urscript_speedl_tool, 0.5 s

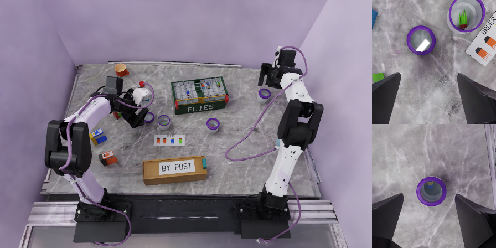R 412 846 718, 10 76 64, 99 1 -16, 80. L -190 869 549, 52 77 36, 57 0 -82, 84. Camera 965, 2 86 51, 100 -2 0

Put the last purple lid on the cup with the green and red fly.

speedl(in_tool([0.000, 0.000, 0.000, 0.00, 0.00, 0.00]), a=5) # right
rq_move(22) # right
speedl(in_tool([0.015, -0.039, 0.073, -0.20, -0.03, 0.20]), a=5) # left
rq_move(11) # left
